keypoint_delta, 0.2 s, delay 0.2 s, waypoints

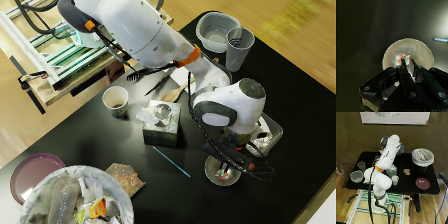R 181 1083 367, -8 96 -26, -85 7 53, 15. Camera 1168, 0 89 46, 100 0 0

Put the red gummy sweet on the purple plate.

R499538487506500499498500505
